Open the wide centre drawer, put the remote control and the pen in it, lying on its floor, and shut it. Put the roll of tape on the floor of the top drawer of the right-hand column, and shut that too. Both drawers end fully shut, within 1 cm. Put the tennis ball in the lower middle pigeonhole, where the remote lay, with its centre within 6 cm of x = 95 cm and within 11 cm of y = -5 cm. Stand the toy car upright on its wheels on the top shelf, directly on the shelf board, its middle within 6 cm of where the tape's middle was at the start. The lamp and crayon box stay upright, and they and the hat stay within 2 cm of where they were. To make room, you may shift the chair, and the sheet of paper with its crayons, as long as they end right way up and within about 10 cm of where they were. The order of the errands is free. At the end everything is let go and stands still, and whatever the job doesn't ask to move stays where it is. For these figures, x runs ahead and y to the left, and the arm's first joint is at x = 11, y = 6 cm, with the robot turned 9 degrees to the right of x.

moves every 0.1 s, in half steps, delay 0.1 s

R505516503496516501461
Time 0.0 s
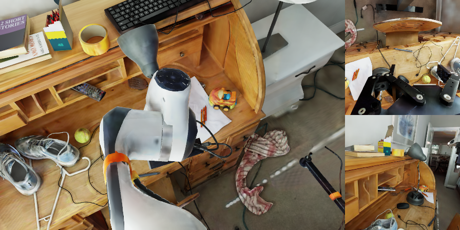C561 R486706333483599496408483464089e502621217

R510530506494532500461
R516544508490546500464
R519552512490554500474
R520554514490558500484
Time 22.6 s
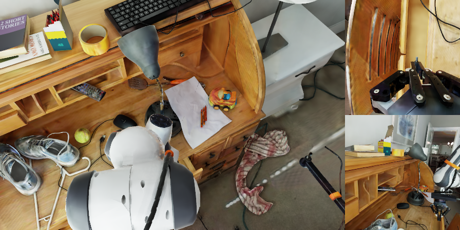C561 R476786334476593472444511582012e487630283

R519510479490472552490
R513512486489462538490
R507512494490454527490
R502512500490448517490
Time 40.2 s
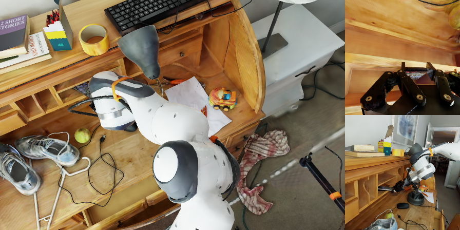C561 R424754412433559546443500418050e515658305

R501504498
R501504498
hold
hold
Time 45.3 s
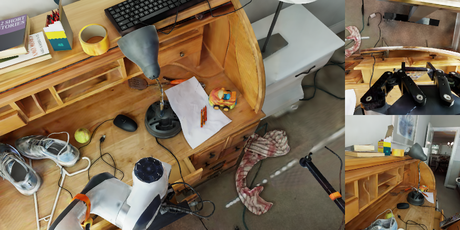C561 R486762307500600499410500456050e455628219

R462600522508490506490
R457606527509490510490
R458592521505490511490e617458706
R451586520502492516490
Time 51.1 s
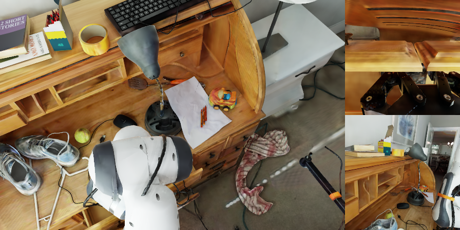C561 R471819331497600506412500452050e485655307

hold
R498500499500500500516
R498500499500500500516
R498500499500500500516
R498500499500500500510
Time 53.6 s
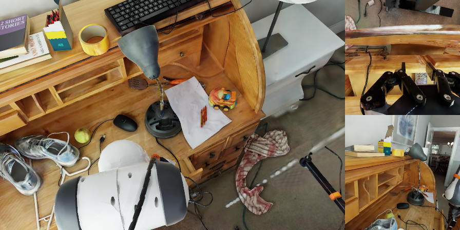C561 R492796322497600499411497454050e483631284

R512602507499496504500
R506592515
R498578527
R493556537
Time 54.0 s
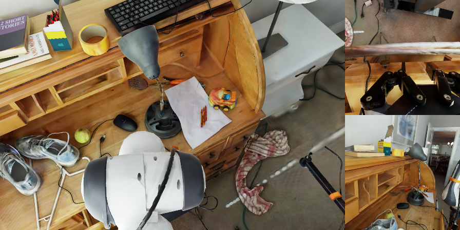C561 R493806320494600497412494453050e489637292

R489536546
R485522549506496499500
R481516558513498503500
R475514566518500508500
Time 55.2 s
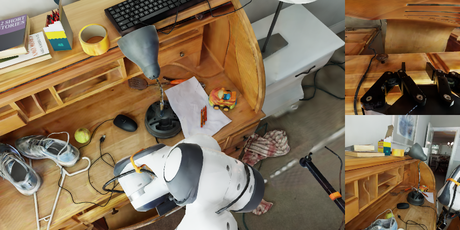C561 R483810339481596518413492452050e524655299

R476500562514502505500
R480498559514504505500
R481498556512504505500
R481498556512504505500
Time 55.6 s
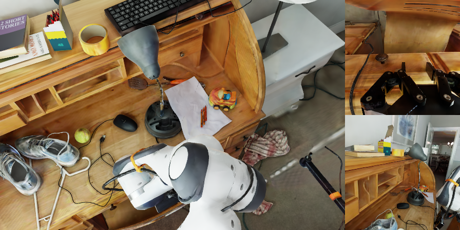C561 R481810342480596521413493451050e525658300

R481498556512504505500
R481498556512504505500
R484496551512504505500
R486496545511504503500
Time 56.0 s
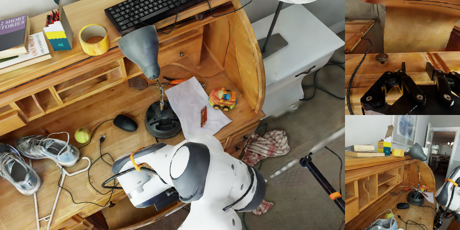C561 R480810345479595522413492451050e526659300

R488496542509504504500
R488496542509504504500
R488496542509504504500
R488496542509504504500
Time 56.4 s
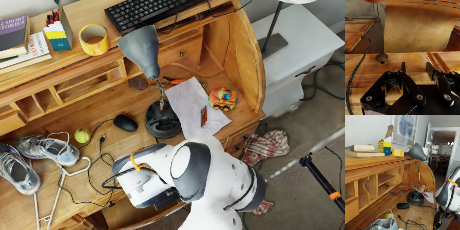C561 R480811345479595522413493451050e525659301

R488496542509504504500
R488496542509504504500
R488496542509504504500
R499494521502504500500
R511494501495504495500
R524488480485502491500
R537484460480500486500
R556436476488498484500
R567390496496498483500
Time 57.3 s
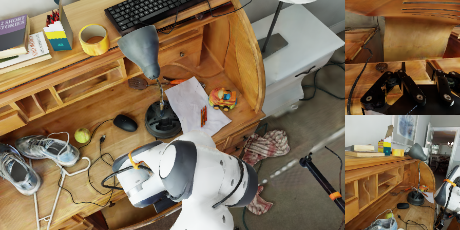C561 R483811339484598514412492453050e516652299

R585364512504496483510
R599352519508496484510e375354368
R599380525509498487508
R595416524508500492500
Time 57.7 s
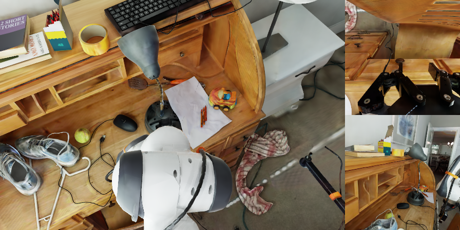C561 R495797342491598515412500452060e501637291

R592452522507500494500
R568480516
R569494522503498497500
R574498531503496497500
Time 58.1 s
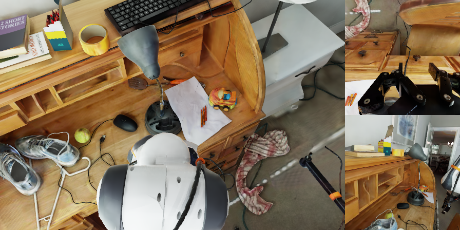C561 R507788345496598519412505453060e498630282

R587496544505496497500
R574500541505496497500
R577512545506496499500
R578526549506494499500
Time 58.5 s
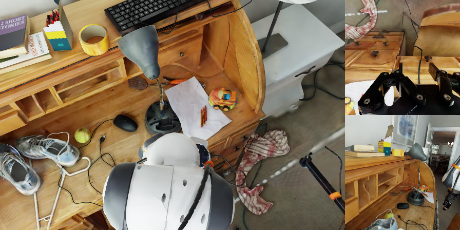C561 R519786349498598522412509454060e501631282

R586538555508494500500
R570538549506494500500
R568550551506494500500
R565560556508494500500
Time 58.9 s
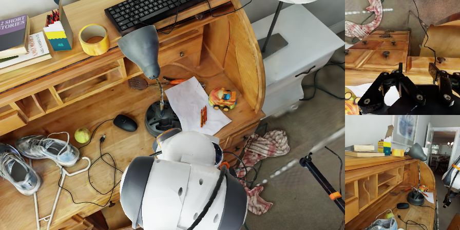C561 R528788353498597524412510454060e507633285

R567568564510494500500
R559560555510496500500
R563568556510496500500
R564572558512496499500
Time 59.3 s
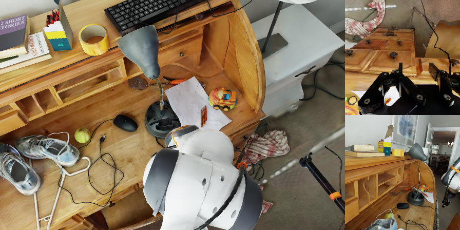C561 R536795359497596527412510453060e518641289

R570578565512496499500
R557566554512498497500
R548574554510498498500
R536578553510498498500
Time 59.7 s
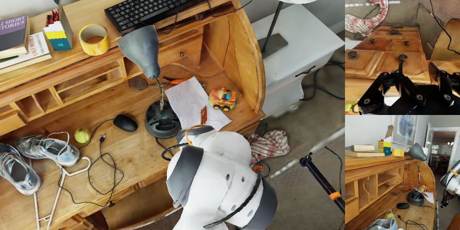C561 R543803365496595530413511453060e526649293

R529576552508498498500
R522574548508498498500
R521568542505500497500
R517560535505500497500
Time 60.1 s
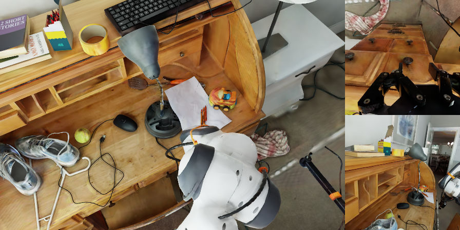C561 R544811369495595531413511453060e531657296

R516552531505498495500
R513544528505498495500
R513540526505498495500
R513532519505498495500
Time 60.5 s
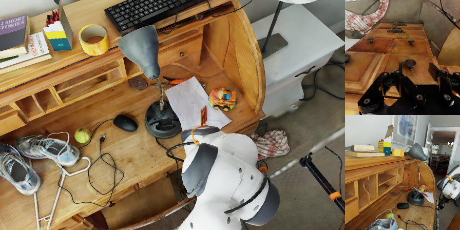C561 R544815372495595532413511453060e532662298

R513532519503498495500
R513532517503498495500
R513534517503498495500
R514532515502498493500
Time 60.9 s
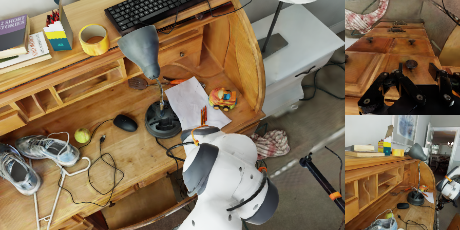C561 R544817374494594532413511453060e533665300

R515528511502498493500
R516524508502498493500
R518520506502498493500
R518518506502498493500
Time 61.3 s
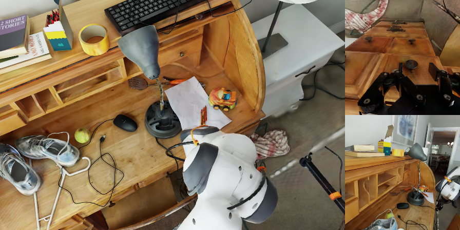C561 R544819374494594532413511453060e533666300

R518518506502498493500
R514518505
R509514504501500498460
R505508503500500500460
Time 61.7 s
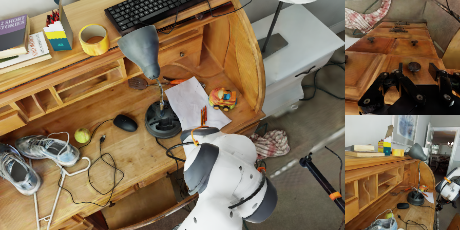C561 R545820375497594533413514452059e533668301

R502502501500500500460
R500496502500500500460
R500494500500500500462
R500494498500500500469
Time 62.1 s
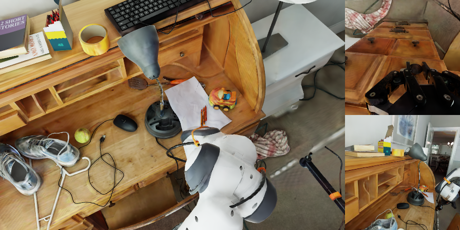C561 R546822375497594533413514452031e534670301

R500494498500500500469
R500496498500500500469
R500496498
R500496498
R500496498
R500496498
R500496498
R500496498
R500496498
R500496498
R500496498
R500496498
R500496498
R500496498
R511496479
R522496457
R537496431498502499490
R548496412495502497490
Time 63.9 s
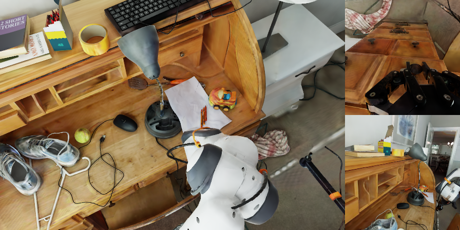C561 R547822372497594533413514452031e536669299

R551496407493502498490
R554496400493502496490
R554496400493502496490
R551496405493502496490
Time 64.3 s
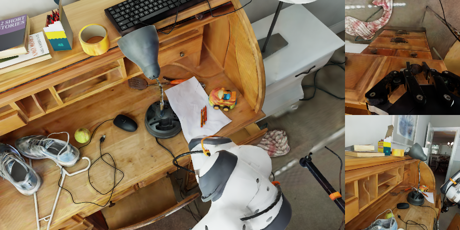C561 R554822360498595531413514452031e542667293

R553496405493502496490
R552496403493502496490
R549496407493502496490
R551496405493502496490
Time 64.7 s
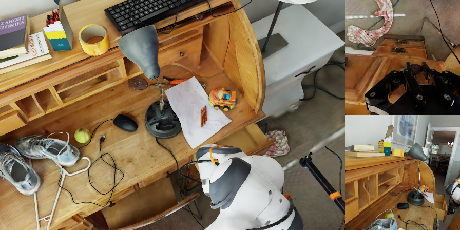C561 R561822348500596528413513452031e546665287

R551496405493502496490
R549496407493502496490
R539496426493502496490
R536496436493500496490
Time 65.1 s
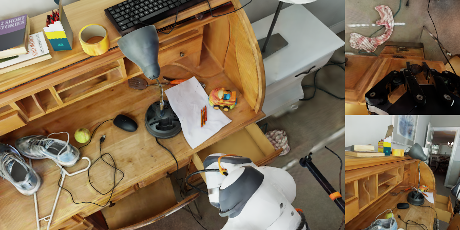C561 R567822337501597526413513452031e550663282

R530496445495500495490
R527496450
R525496453
R524496455495500497490
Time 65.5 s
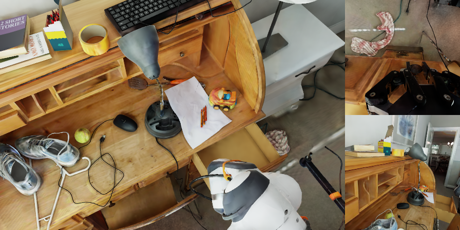C561 R569822332502597524413514452031e551662279

R521496460e501488487
R518496465
R517496467
R517496467
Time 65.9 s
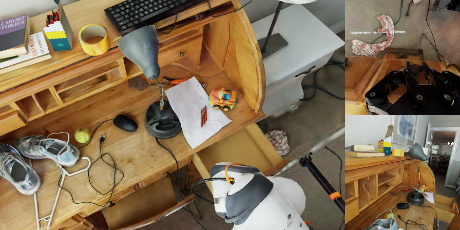C561 R571822328503597523413514452031e552662277

R517496467
R514496472
R513496476
R510496481
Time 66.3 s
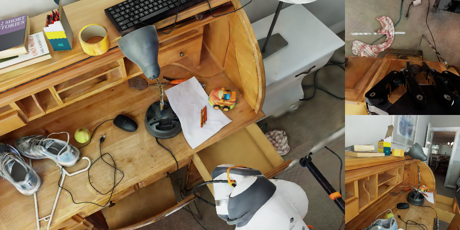C561 R572822327503597523413514452031e553662276

R508496484
R508496484
R508496484
R508496484
R507496486
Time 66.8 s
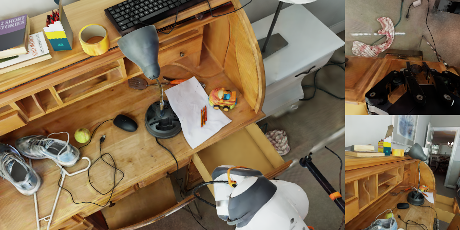C561 R573822325503597523413514452031e553662275

R504496491
R500496498
R497496503
R495496505
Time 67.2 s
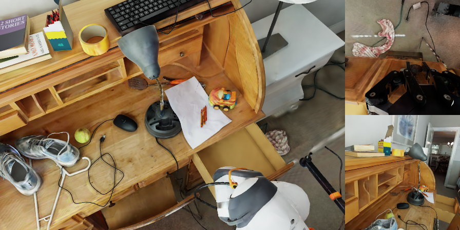C561 R574821324503597522413514452031e553661275

R495496505
R495496505500500500524
R495496505500500500524
R495496505500500500524
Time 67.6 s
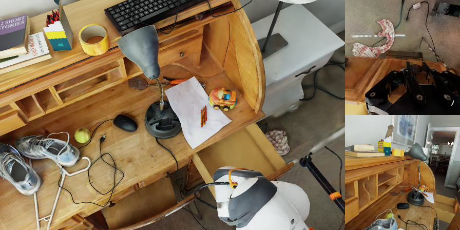C561 R574821323504598522413514452039e553661275

R496500507500500500516
R494510510500502502507
R493516512
R493516512
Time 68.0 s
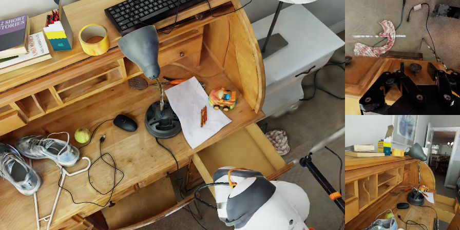C561 R574819323505598522414515452055e552659275

R493516512
R497516511
R500512510
R504508507
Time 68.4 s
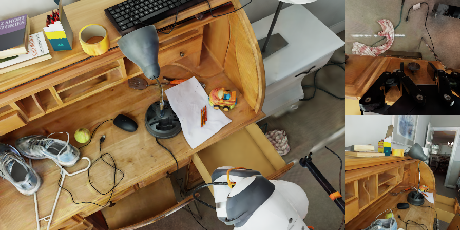C561 R573820324504598522414514452055e552660275

R505504505
R507454496
R508402490
R502356491498500500481
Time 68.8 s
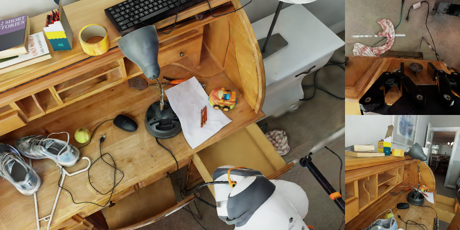C561 R574820325504597522413514453055e551659276

R492320494498500500481
R485350487496500501485
R466354502494502500494
R450360514490506500500
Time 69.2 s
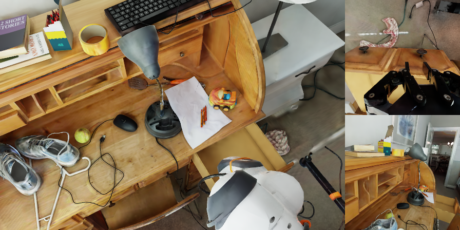C561 R576800328504597523412515454036e536643275

R441356535488510501500
R433346554490512500500
R430342559490512502500
R432346550490514502500
